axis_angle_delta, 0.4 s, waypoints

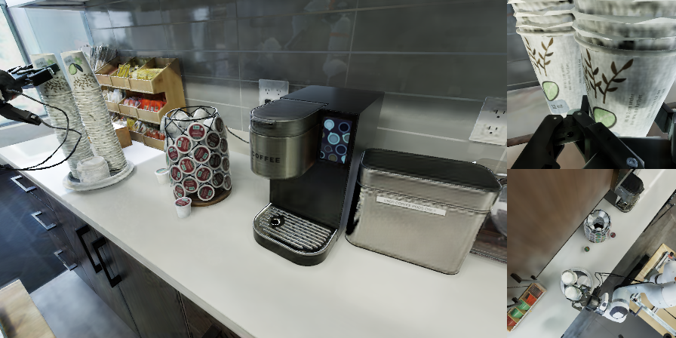R 451 471 395, 94 24 26, -27 96 7, 70. Camera 171 -542 462, 70 54 -47, 60 -80 -3

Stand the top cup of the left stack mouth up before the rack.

position: -0.1 -0.1 -1.4; rotation: -0.19 -0.71 -0.68 1.4; gripper: 7.0
